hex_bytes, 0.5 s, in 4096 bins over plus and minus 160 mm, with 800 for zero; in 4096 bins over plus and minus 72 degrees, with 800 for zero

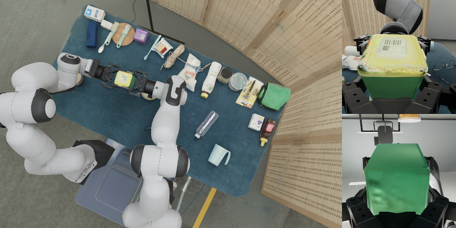R -238 1209 313, -95 -9 29, -29 0 -96, 75. L -267 1241 322, 94 18 -29, -29 -1 -96, 69. Camera 1405, 0 99 11, 100 0 0

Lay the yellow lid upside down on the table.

75080685B8008008009808037FE808800800800A8F
